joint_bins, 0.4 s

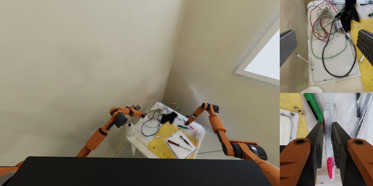R joints 135 -70 -94 -37 21 80 -59, 533 -462 75, 7 5 -100, 70 -72 1, 10. L joints -98 -103 138 -104 5 74 -2, 520 -16 304, 50 -50 -71, -71 -70 0, 73. Torso joints 119. Base. Camera 56 -2 974, 72 1 -70, 2 -100 -1

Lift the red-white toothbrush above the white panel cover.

116 129 127 101 132 142 128 0 128 128 128 128 128 128 128 255 128 128 128 128
